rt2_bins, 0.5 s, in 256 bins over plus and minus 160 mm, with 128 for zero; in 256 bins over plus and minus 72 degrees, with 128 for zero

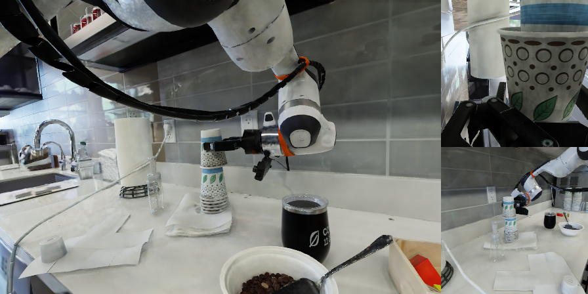R 583 187 215, -40 92 -3, -92 -40 -2, 73. Camera 130 -317 268, 70 71 -9, 71 -71 -6

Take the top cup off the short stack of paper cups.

0 128 128 129 128 128 128 34
